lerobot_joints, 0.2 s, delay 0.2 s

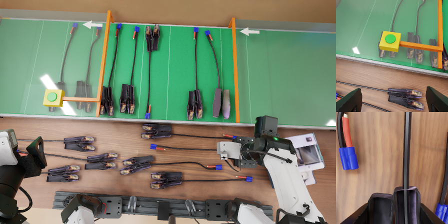R joints -11 81 41 -52 -12 -102, 200 -254 47, 0 21 -98, 100 0 0, 46. L joints 53 46 60 -61 30 30, 194 365 283, 75 16 -64, 19 -98 -1, 64. Camera 145 3 858, 25 -1 -97, 3 -100 2
{"right_j1.pos": -11.4, "right_j2.pos": 81.0, "right_j3.pos": 41.3, "right_j4.pos": -52.4, "right_j5.pos": -11.6, "right_j6.pos": -101.7, "right_grip.pos": 49, "left_j1.pos": 52.7, "left_j2.pos": 45.8, "left_j3.pos": 59.6, "left_j4.pos": -61.3, "left_j5.pos": 30.2, "left_j6.pos": 30.0, "left_grip.pos": 67}

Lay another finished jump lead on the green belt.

{"right_j1.pos": -2.8, "right_j2.pos": 78.4, "right_j3.pos": 56.5, "right_j4.pos": -62.7, "right_j5.pos": -15.3, "right_j6.pos": -78.4, "right_grip.pos": 31, "left_j1.pos": 52.7, "left_j2.pos": 45.8, "left_j3.pos": 59.6, "left_j4.pos": -61.3, "left_j5.pos": 30.2, "left_j6.pos": 30.0, "left_grip.pos": 68}
